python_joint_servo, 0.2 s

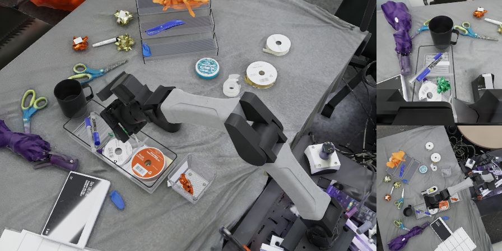R joints 5 136 111 -25 0 7, 577 62 100, 64 7 -77, 0 -100 -9, 60. Camera 55 479 1151, 32 -43 -85, -80 -59 0
arm.servo_j([0.094, 2.372, 1.929, -0.428, -0.007, 0.129])
arm.gripper.move(0.060)

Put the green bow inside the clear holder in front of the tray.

arm.servo_j([0.093, 2.377, 1.926, -0.414, -0.001, 0.116])
